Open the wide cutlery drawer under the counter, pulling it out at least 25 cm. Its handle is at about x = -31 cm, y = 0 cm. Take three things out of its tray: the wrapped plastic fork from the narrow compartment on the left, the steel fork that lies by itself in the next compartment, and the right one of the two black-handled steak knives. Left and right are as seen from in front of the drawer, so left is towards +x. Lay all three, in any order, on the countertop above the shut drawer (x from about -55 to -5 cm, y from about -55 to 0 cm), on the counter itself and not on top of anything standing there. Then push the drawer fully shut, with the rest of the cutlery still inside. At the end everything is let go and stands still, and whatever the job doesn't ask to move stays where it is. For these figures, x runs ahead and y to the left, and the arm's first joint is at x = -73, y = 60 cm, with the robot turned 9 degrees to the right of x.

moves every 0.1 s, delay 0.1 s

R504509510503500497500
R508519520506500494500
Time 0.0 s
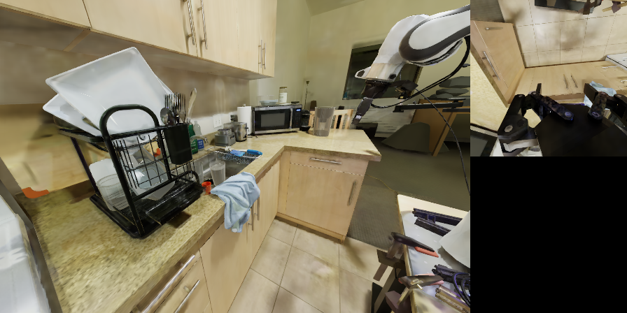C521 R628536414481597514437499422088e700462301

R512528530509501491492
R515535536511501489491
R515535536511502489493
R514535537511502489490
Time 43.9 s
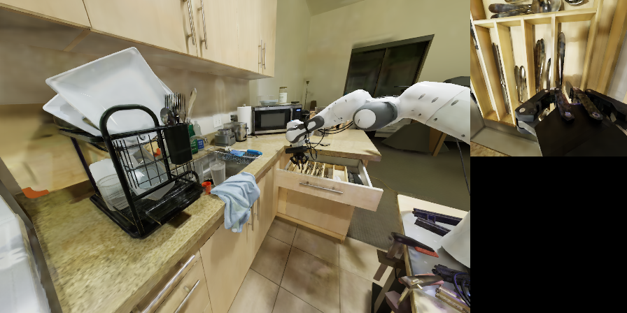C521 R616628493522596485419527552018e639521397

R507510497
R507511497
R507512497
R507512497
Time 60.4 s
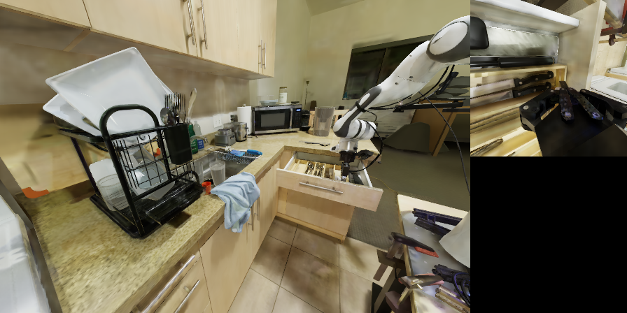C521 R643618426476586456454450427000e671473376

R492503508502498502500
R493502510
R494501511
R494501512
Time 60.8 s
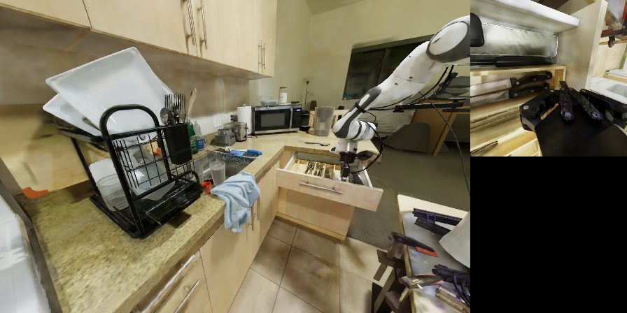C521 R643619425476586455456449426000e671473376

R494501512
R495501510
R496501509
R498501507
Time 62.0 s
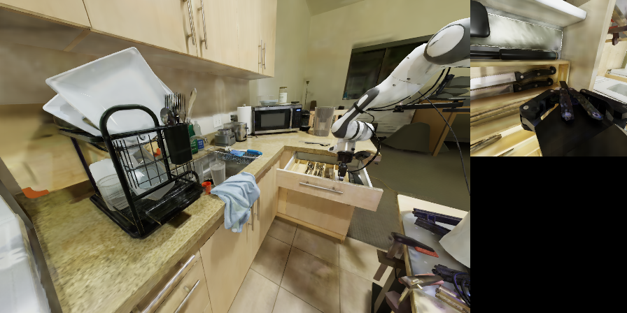C521 R641620429475587457457450425000e671474377

R500498497
R500498497
R500498497
R500498498
R500499498
R501499499
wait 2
R501503494497500502500
R502506489493499504500
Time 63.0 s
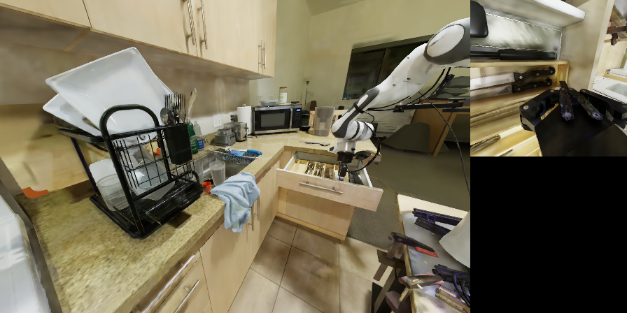C521 R641620428475586456457449425000e671475377

R503512484489498506500
R504519482487498507500
R503525486490498506500
R501528491493499505500
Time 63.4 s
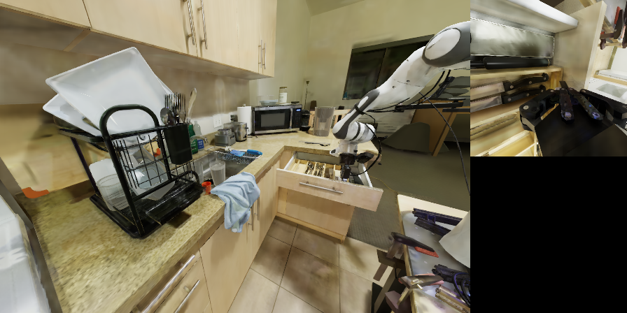C521 R643621421471580447462439430000e673477380

R499523497495500503500
R498520500497500502500
R498517502
R498516502
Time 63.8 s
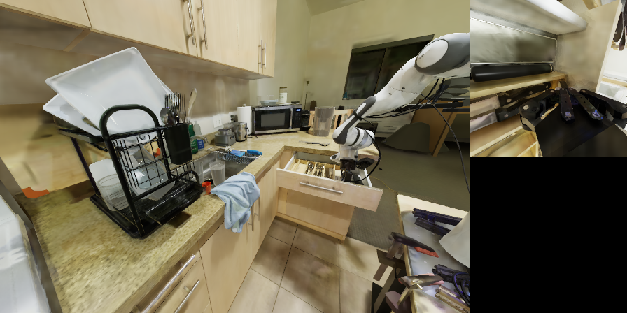C521 R643627419469577444464436433000e674481384

R498515502
R499516502
R499517502
R499519502
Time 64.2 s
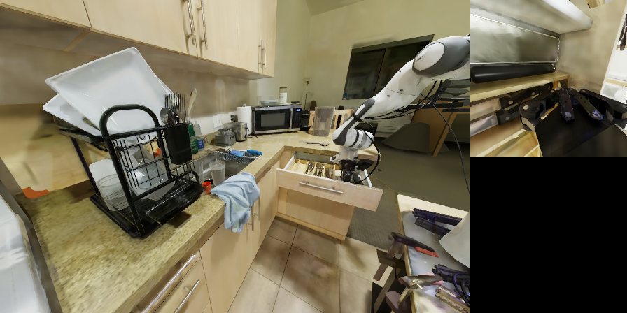C521 R643628419469576443464435433000e675482385

R499518502
R499517502
R500514502
R500513502
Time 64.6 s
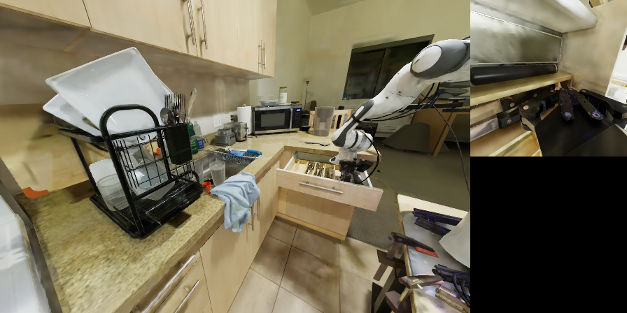C521 R642630419468576443464435433000e675484386

R500512502
R500511502
R500510502
R500508502
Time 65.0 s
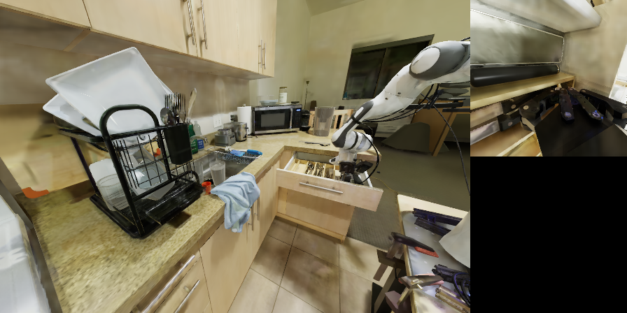C521 R642631419468576443464435433000e675484387

R500507502
R500507502
R500507502
R500507502
R500507502
R500507502
R500507502
R500507502
R500507502
R501504503
R502501504
R504502507
R506502511
R508502514
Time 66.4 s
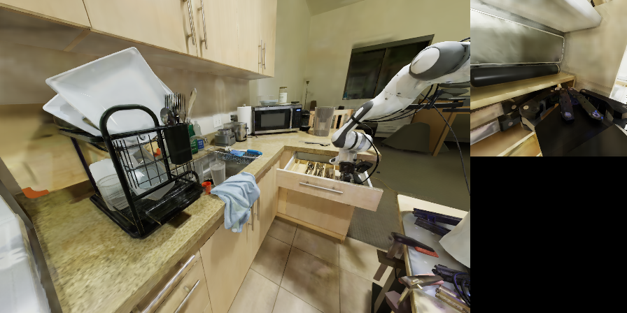C521 R642631420468576443464435433000e675485387

R510503516
R511503516
R512503516
R513504515
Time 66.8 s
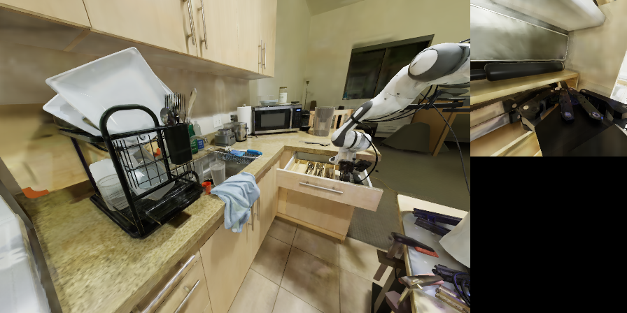C521 R644631424468576444463436433000e675486388

R513504515
R512504511
R511504508
R509496504
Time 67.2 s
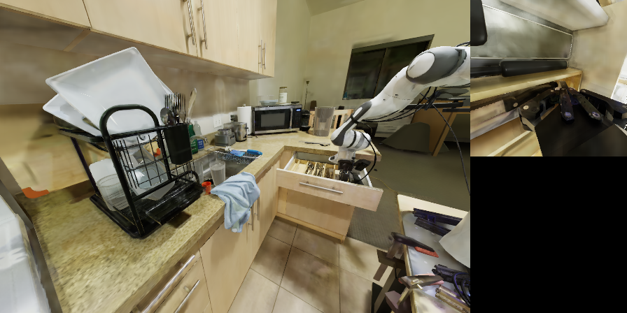C521 R645631427467576444463435433000e676487389

R507489501
R507481500500498498500
R506474500499498498500
R507474501500502496500
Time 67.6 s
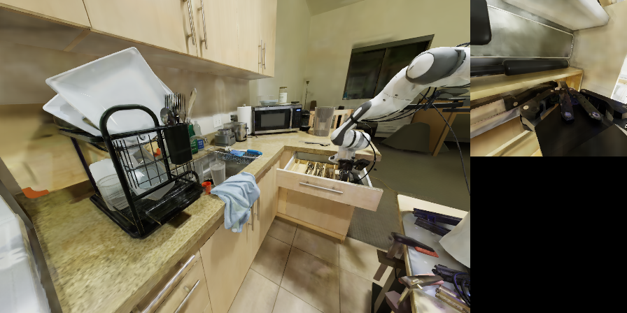C521 R645630428467576445463436433000e676487388

R508476502500507494500
R509480502500514490500
R509483502501520488500
R508486502502524487500
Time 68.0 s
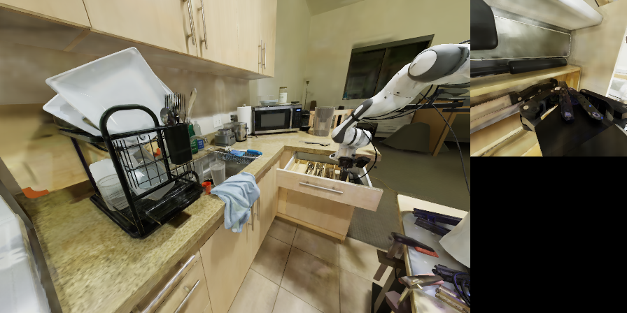C521 R646628431466579448454438436000e675485387

R507487502502526486500
R507486501502526485500
R507486501502526485500
R507486501503527485500
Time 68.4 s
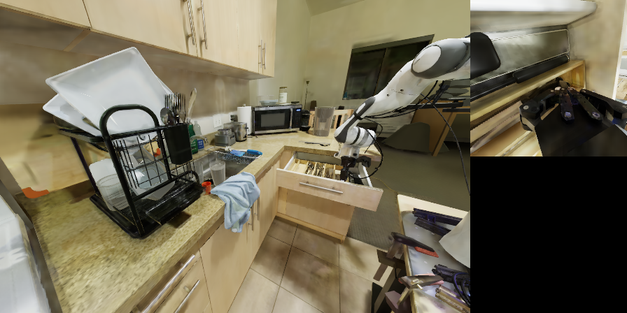C521 R648629434465584458433446449000e674482384

R507486501503527486500
R507486501503527486500
R507486501503527486500
R507486501503527486500
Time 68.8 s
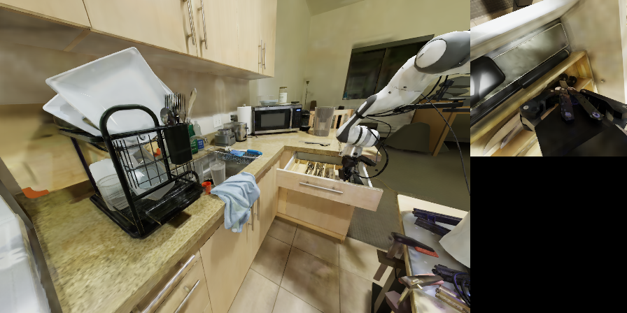C521 R650629437467589470416457466000e672478381

R507486501503527486500
R506486501502528486500
R506486501503528487500
R506487502503528487500
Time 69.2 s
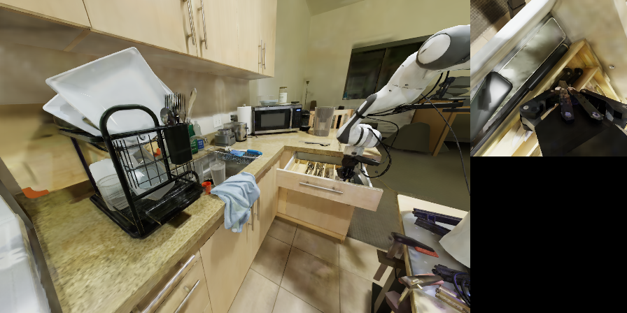C521 R652629440473594480405470488000e668476379

R506487501503527487500
R506487501503527488500
R505487502503527488500
R506487502503528488500
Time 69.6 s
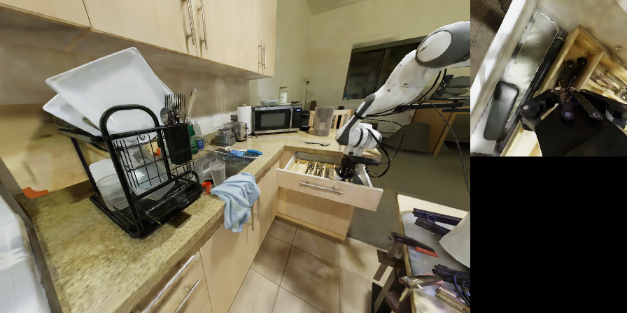C521 R654629443481598490402482512000e664474377

R506488502503528488500
R507489502503527488500
R507490502503526487500
R506490500502519491500
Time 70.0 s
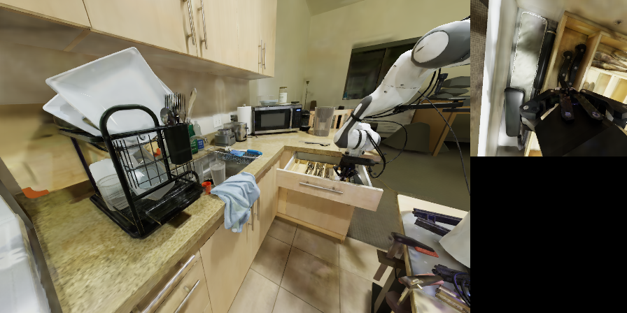C521 R656629446490599497407492537000e659474376

R505492500501515493520
R506495500501512494520
R508497502501512494518
R507498502501510494509
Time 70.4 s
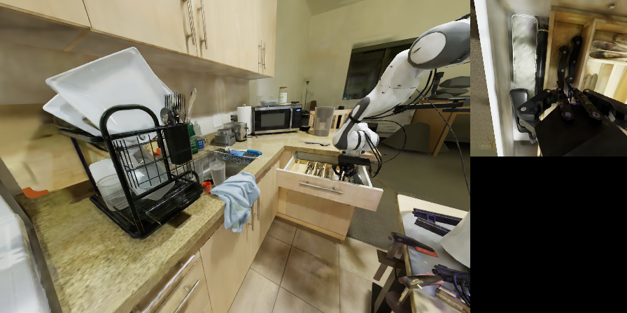C521 R657628447496600499413497549020e655474375

R505499502501508496510
R504500502500506497509
R503499502500504498507
R503497502500503498500
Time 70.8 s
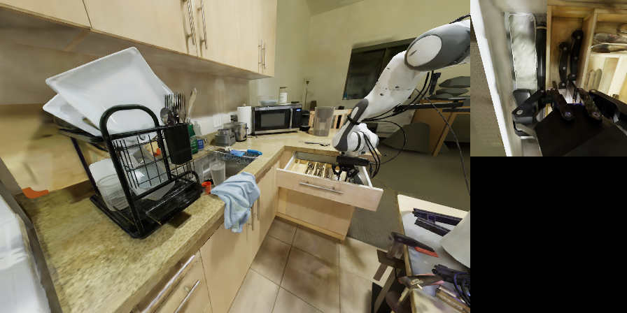C521 R658629448499600500415499553030e653475375

R502497501
R502496500
R501496500
R501496500
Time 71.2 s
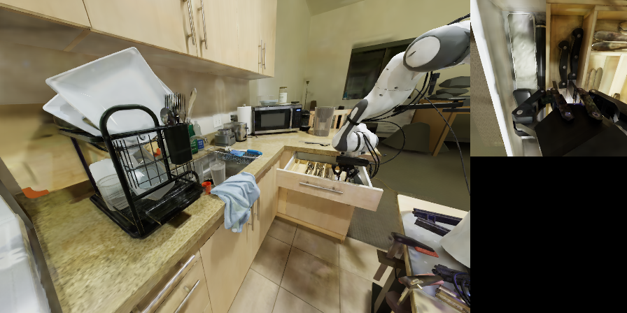C521 R658629448499600500416500554030e653475375

R501496500
R501497499
R500497499
R500497499
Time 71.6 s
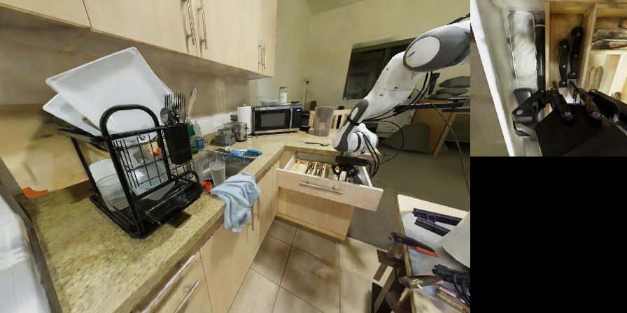C521 R658629448501600500416501555030e653475375

R500497499
R500497498
R500497498
R499498498
R499499497
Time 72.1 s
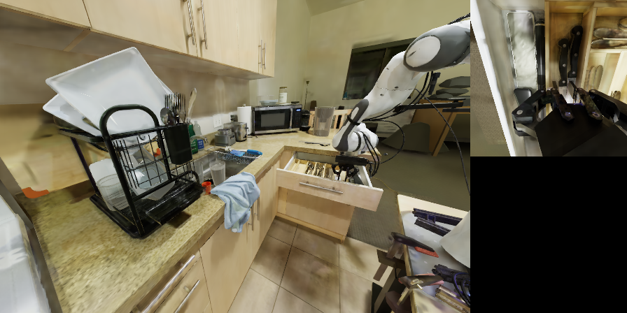C521 R659628449501600500417500555030e653475375

R499499497
R499500496
R499500496
R498500499
R497500501
R497501502
R497501504
R497505504
R497508504
R497509504
R497512504
R498514504
R498515505
